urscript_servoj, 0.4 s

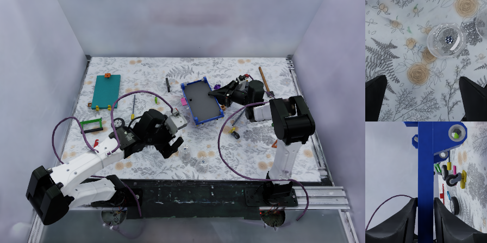R joints 9 113 50 52 -48 82, 420 -90 128, 54 83 -14, -8 -12 -99, 18. L joints -46 60 44 -30 9 10, 185 87 132, 38 -60 -70, -85 -52 -1, 74. Camera -194 36 937, 50 1 -86, 0 -100 -1
servoj([0.1524, 1.9740, 0.8783, 0.9014, -0.8414, 1.4377]) # right
rq_move(206) # right
servoj([-0.7973, 1.0439, 0.7678, -0.5206, 0.1579, 0.1702]) # left
rq_move(51) # left

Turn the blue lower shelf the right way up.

servoj([0.1524, 1.9740, 0.8783, 0.9014, -0.8415, 1.4368]) # right
rq_move(255) # right
servoj([-0.8458, 1.0682, 0.6931, -0.3831, 0.2087, 0.1835]) # left
rq_move(50) # left
